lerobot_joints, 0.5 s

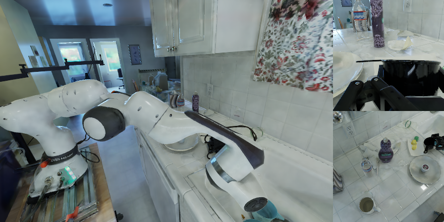R joints -47 77 0 -52 80 82 53, 669 -314 65, 56 82 -6, 82 -57 -4, 73. Camera 158 -687 486, 47 80 -38, 85 -53 -7
{"j1.pos": -46.7, "j2.pos": 77.0, "j3.pos": -0.2, "j4.pos": -51.5, "j5.pos": 80.0, "j6.pos": 82.3, "j7.pos": 52.9, "grip.pos": 82}

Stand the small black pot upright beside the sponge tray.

{"j1.pos": -47.1, "j2.pos": 81.8, "j3.pos": 0.6, "j4.pos": -45.7, "j5.pos": 80.5, "j6.pos": 81.5, "j7.pos": 52.4, "grip.pos": 37}
